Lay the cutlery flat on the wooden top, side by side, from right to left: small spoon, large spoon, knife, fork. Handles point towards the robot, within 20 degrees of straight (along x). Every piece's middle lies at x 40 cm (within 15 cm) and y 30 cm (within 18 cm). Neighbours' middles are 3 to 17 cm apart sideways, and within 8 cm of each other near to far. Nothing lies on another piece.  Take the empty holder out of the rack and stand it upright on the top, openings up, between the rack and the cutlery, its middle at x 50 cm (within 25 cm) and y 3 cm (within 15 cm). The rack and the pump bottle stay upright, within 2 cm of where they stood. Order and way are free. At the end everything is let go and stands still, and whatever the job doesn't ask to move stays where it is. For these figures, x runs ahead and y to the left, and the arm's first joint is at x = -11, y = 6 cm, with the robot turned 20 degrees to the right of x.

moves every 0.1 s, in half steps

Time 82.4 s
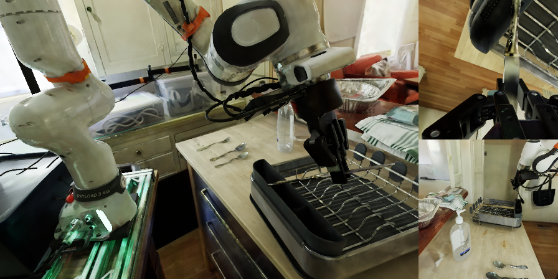C526 R552568333525592469567507574020e433456374

R463506601504462516490
R464508599504464516490
R465508597503464515490
R467510598504466514490
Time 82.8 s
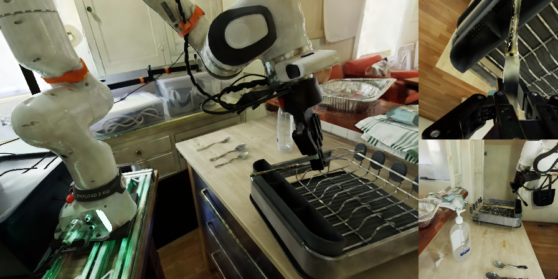C526 R549571348523594475552510585020e430455376

R467510598504468514490
R468512597504468514490
R469514595502470513490
R470514593503472511490
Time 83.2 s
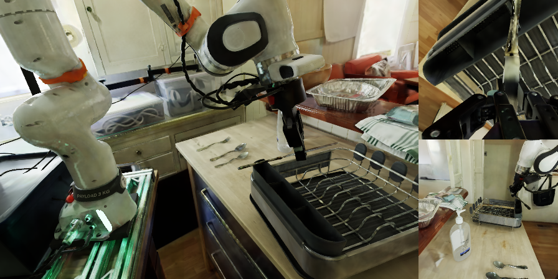C526 R546574363520596480538511592020e429455378

R468516592503474511490
R468518592503476511490
R471518591501476510490
R471520591502478508490
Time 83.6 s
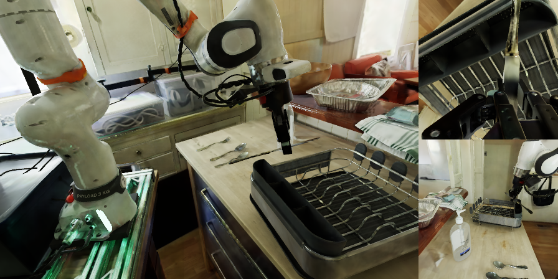C526 R542578377517597484526511596020e429455380

R473522591502480508490
R473526591502482508490
R476528590502482508490
R479532589502482508490
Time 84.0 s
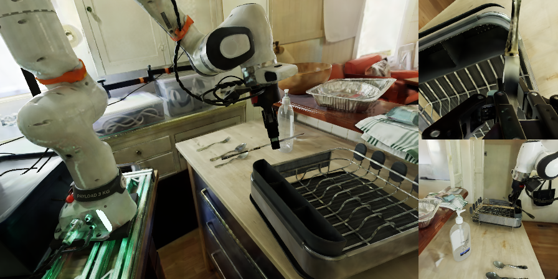C526 R539581391516598486516511598020e430455382

R479534589502482508490
R481534590502484508490
R482534591502484508490
R486532593502484508490
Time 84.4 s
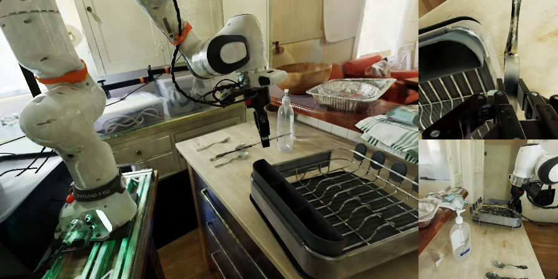C526 R535586404513599488507511599020e433455384

R487530594503486506490
R491530596503486506490
R493532597503488506490
R493532597503488506490
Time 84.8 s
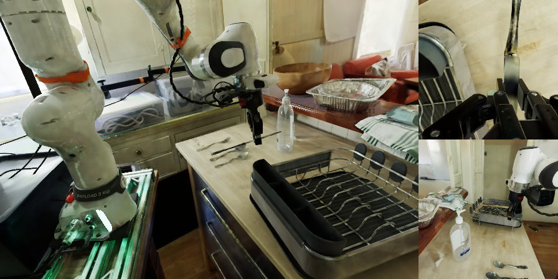C526 R532591418510599490497510599020e437457386

R493532597503488506490
R493534597503488506490
R493532597503488506490
R493534600502488508490
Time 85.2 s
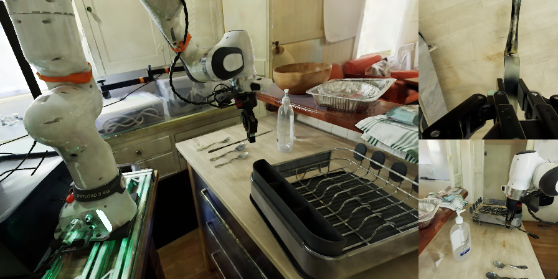C526 R529595431508599492489508599020e442459389

R493534600502488508490
R493534597502488508490
R493534597502488508490
R491534596500488507490
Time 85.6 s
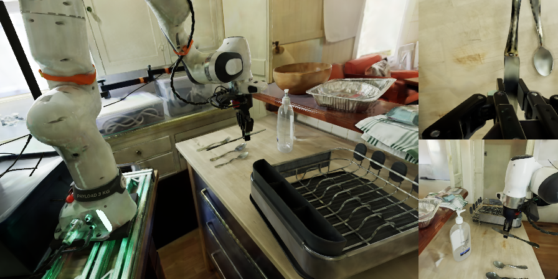C526 R526600445504600495481506598020e449462393

R491534596500488507490
R491534596500486507490
R494534595499486506490
R495534594499486506490
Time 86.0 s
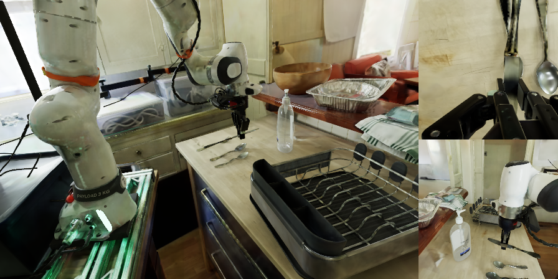C526 R523604459501600497473503596020e455466397

R496536595499486506490
R496536595499486506490
R497538593497484505490
R497538593497484505490
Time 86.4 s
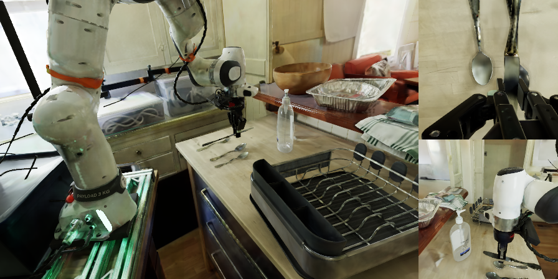C526 R520609473497600498466501594020e461471403

R496538595497484505490
R496538595497484505490
R499548587498486503490
R503556575498488503490
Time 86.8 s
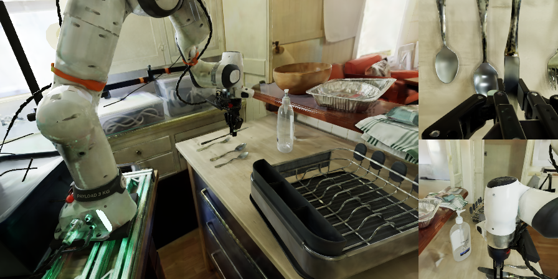C526 R517614486494600499459499591020e466478409

R507550552497490501490
R511552534496494500490
R511548520497496498490
R513546514
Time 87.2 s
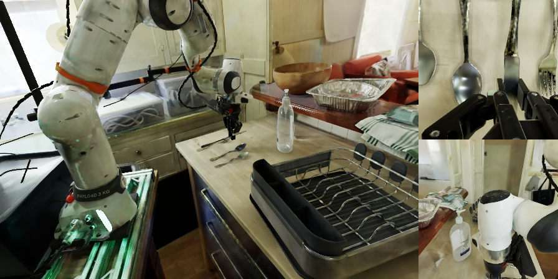C526 R516621492491600499457497590020e470484413

R513540510496498495490
R515536511497498494490
R515524511497500494490
R515522511500500493490
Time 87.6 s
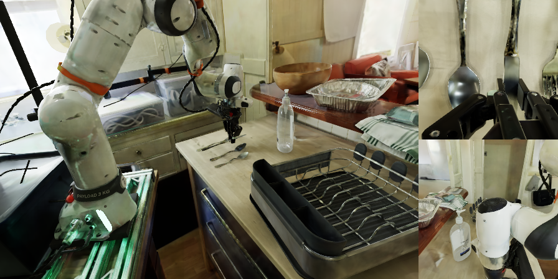C526 R515625492490599497456498590020e471487414

R515522511500500493490
R516524509500500493490
R516524509498502492490
R516522509498502492490
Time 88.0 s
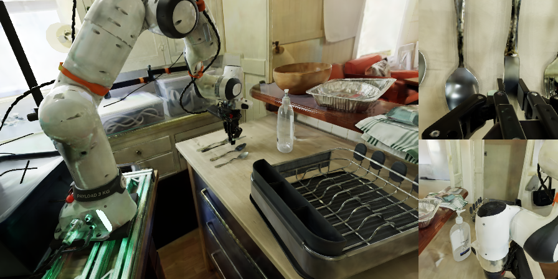C526 R515628492490599497456498590020e472488415

R516518509500502493490
R516514509500500493515
R517510507500500493515
R515508506500500493515
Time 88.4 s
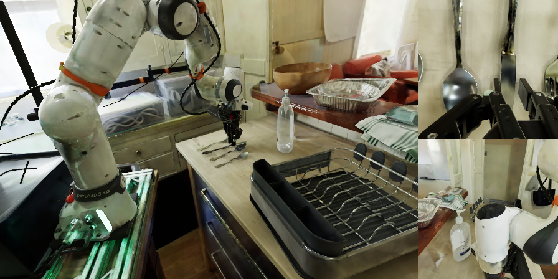C526 R515629493490599497456498590031e472489416

R515508506500500493507
R513510505500500493500
R511510504500500493500
R507508504
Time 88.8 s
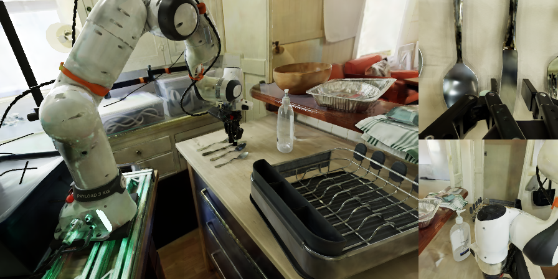C526 R517629493493600497456499590035e472490416

R503504502
hold
hold
hold
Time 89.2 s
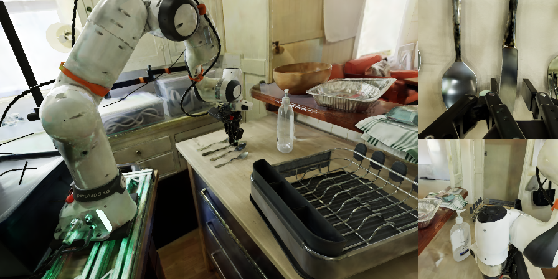C526 R517630494494600497456500590035e472490417

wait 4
R499464497
R499430495
R501398462500490500500
R502376425499482502500
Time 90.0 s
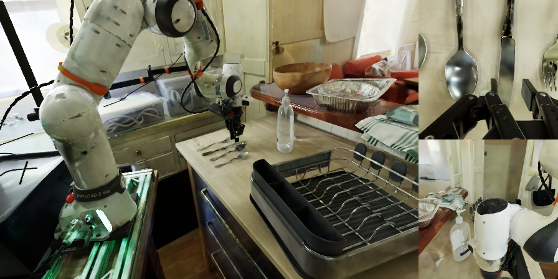C526 R520623494496600498454500589035e470486415

R498372383498472503500
R489404395499478506500
R483410382499474506500
R478412377498470508500
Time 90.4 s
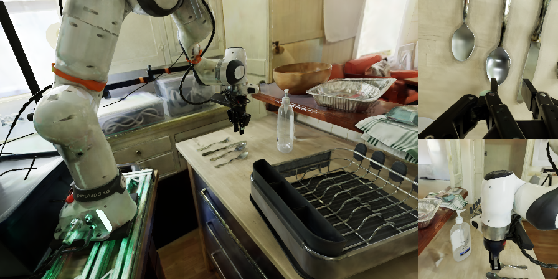C526 R524609481498600498445500583035e465475405

R478404365499464506500
R481392356499462506500
R479418389500472504500
R477416388498472503500
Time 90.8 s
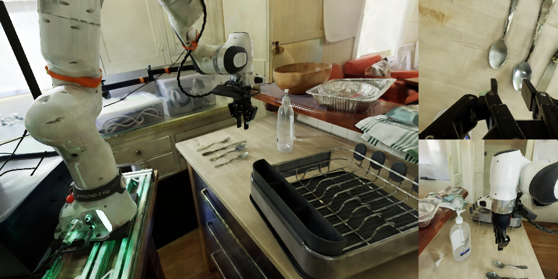C526 R526596464498600498433500574035e456466395

R473416386500468504500
R477406371499464506500
R482404370500464504500
R482408374501466503500
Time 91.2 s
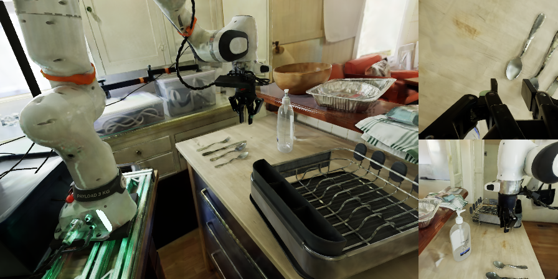C526 R528584448498600498422500563035e444460390

R480426387501468503500
R478442393501468503500
R478456398500470504500
R481472397501470505509
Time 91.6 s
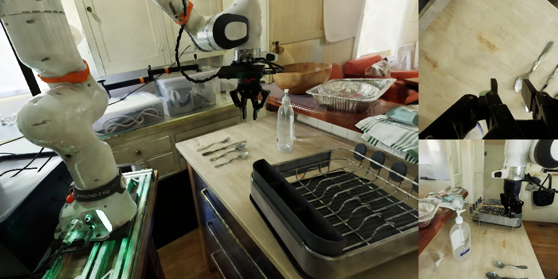C526 R530575433499600497414501551036e434456388

R483482398502470504509
R484490399502468504507
R486500400504468505508
R487506402504468505508
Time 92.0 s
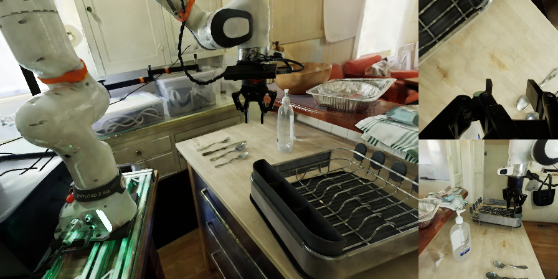C526 R531574418499600496407500538049e430455386

R488510403505470503505
R492514405505470503507
R494516406506470501507
R496516410505470499507
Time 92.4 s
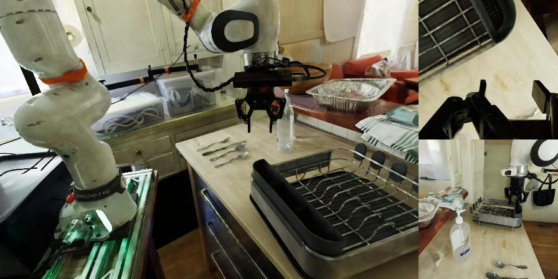C526 R532576403498600496403499525059e430455384

R499516409505470499508
R499516409505468499508
R499516409505468499508
R500516408505468499508
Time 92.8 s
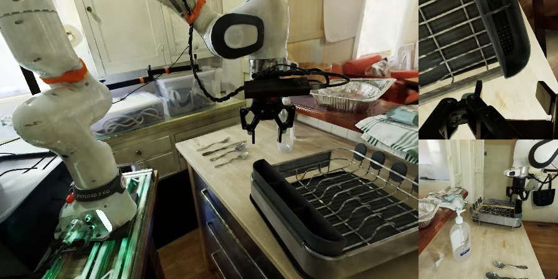C526 R533578389498600497401499511068e430455381

R503518407505468499508
R504522408505468499506
R506524409504468500505
R509526413503470499505
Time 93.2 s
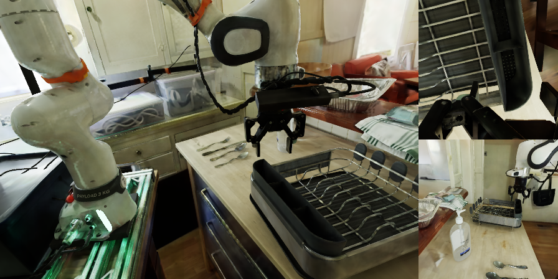C526 R534580374499600498400499497077e431455379

R507520439503476499505
R509518445503478499505
R509514452503478499500
R510512450503480499500
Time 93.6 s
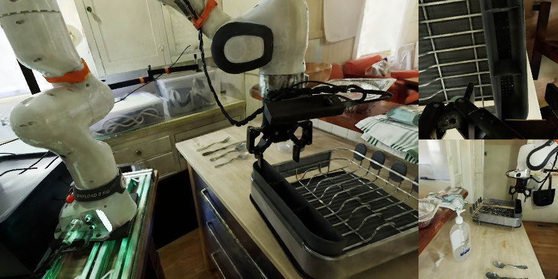C526 R535582366500600499401500488085e433456377

R510512455503482499500
R510510462502484501500
R509510468502486501500
R509510473502488501500
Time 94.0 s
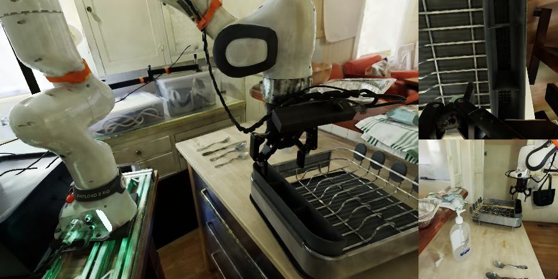C526 R535583360500600499402500482085e435456376

R508508474502488501500
R507508476502490501500
R507508476503490499500
R506508478503490499500
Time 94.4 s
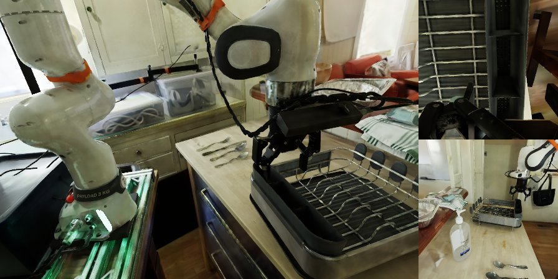C526 R536584357500600500402500480085e436456375

R505506482503492499500
R504506489502494501500
R504504493502494501500
R505504496502494501500
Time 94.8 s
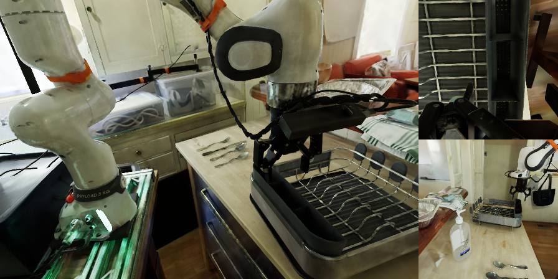C526 R536584356500600500402500479085e437456375

R502504497
R502504497
R501504498
hold
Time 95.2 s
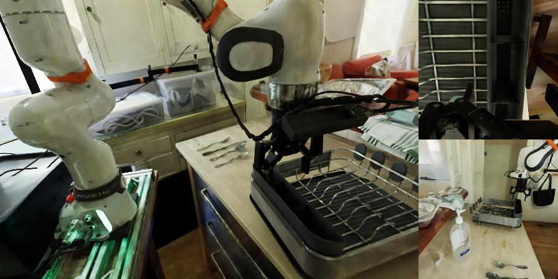C526 R537584355500600500403499477085e437457375

hold
hold
hold
hold
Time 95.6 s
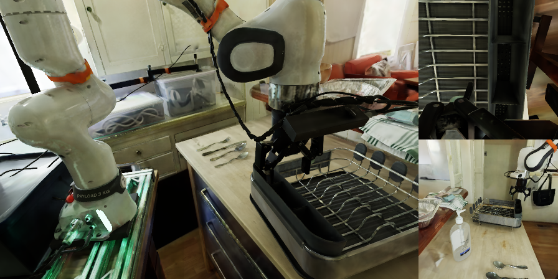C526 R537585355499600500403499476085e438457374

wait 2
R497518501501500498500
R497534501501498498500
R497544501
R497548501501496498500
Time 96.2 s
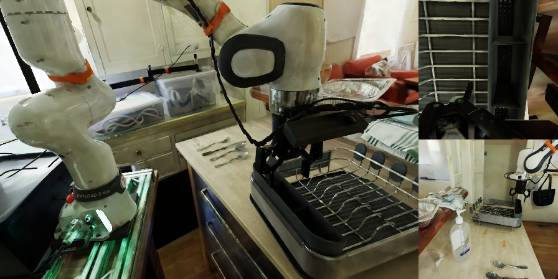C526 R537588355499600500403499475085e440457374

R496544502
R499538502
R499530502
R499522502
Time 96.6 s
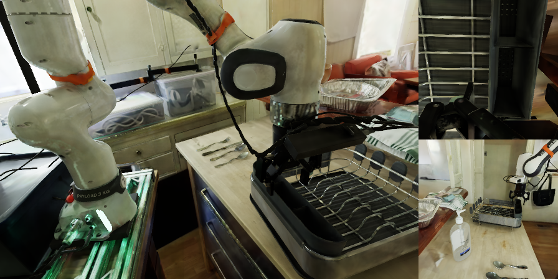C526 R537593355498600501403499474085e443459373

R497520501
R497522501
R497524501
R496520500
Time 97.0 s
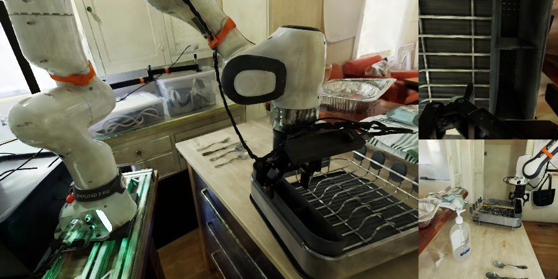C526 R537596356498600501403499474085e445459373

R496514500
R496508500
R496504500
R496504500
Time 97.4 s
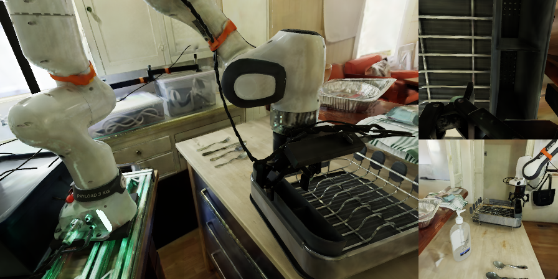C526 R537597356499600501403499474085e446460372

R495504501
R495502501
R497498501
R497496501
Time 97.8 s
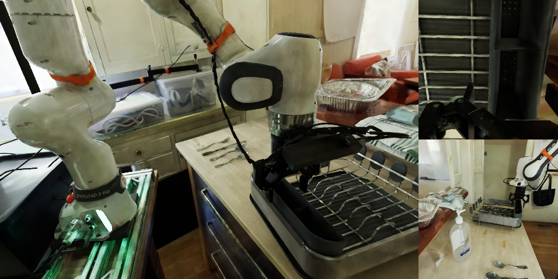C526 R537598356500600501403500474085e445459372

R498494499
R498494499
R498494499
R497496501
hold
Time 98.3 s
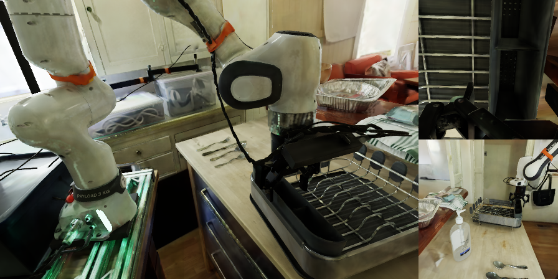C526 R537597356500600500403500474085e445459372

hold
hold
hold
hold
R500500500500498500460
